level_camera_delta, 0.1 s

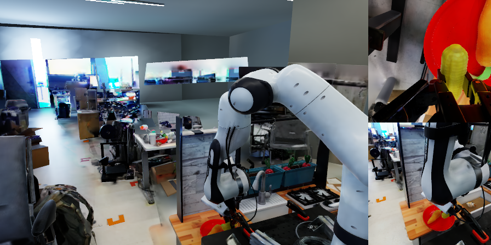R 210 685 915, 15 99 8, -58 3 81, 27. Camera 763, 0 22 98, 100 0 0

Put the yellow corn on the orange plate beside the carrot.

R485527499502500501473
